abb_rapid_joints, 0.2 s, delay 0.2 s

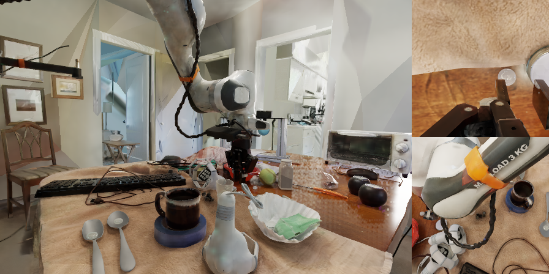R joints -4 40 4 -96 -3 138 11, 685 1 45, 2 2 -100, 17 99 2, 23. Camera 159 -415 242, 66 74 -9, 75 -66 2
MoveAbsJ [-3.9,39.8,3.9,-96.4,-3.3,138.1,10.8], vmax, fine, tool0;
g_MoveTo 22.8;

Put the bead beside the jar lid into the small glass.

MoveAbsJ [-3.2,42.1,3.2,-93.3,-4.3,136.1,11.2], vmax, fine, tool0;
g_MoveTo 22.7;
